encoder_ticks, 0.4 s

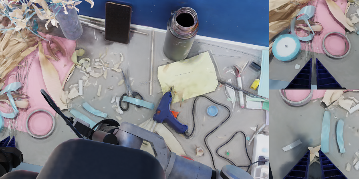R joints -31 -21 66 -108 -23 71 -85, 210 80 11, 13 45 -88, 96 -28 0, 23. L joints 55 37 -13 -133 -20 28 38, 153 320 48, 67 8 -74, 12 -99 0, 12. Camera 122 -60 1151, 22 4 -98, 18 -98 0
1693,1810,2803,816,1782,2852,1085,23,2679,2472,1900,530,1816,2366,2479,12

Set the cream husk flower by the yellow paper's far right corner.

1674,1775,2770,720,1742,2928,1099,16,2679,2472,1900,530,1816,2366,2479,12
